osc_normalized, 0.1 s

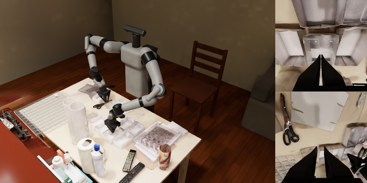R 235 -134 116, -1 26 -97, -3 97 26, 19. L 397 103 54, 1 -1 -100, 0 100 -1, 2. Base. Camera 1222 1062 1254, -62 -55 -56, -66 75 0

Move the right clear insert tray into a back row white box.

[0.000, 0.000, 0.000, 0.000, 0.000, 0.000, 0.55, -0.011, -0.007, -0.012, 0.000, 0.004, -0.004, 1.00, 0.000, 0.000, 0.000]
